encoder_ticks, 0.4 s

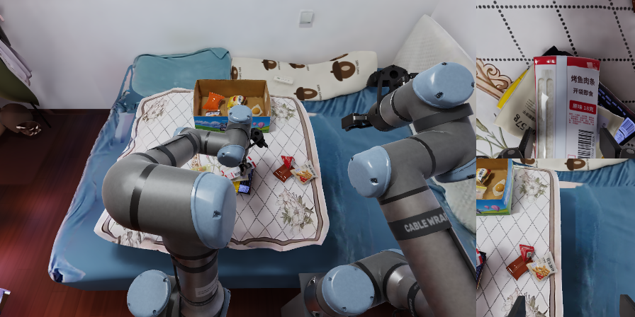R joints -73 -54 -111 -78 81 15, 377 -325 415, 46 -2 -89, -1 -100 2, 88. L joints -103 -106 -113 -53 92 44, 476 22 55, -2 4 -100, -84 -54 -1, 67. Camera -102 20 988, 56 0 -83, -2 -100 -1
1221,1429,783,1157,2971,2222,88,874,839,765,1450,3095,2545,67

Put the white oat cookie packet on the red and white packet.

1221,1429,783,1157,2971,2222,88,882,883,791,1381,3095,2553,87
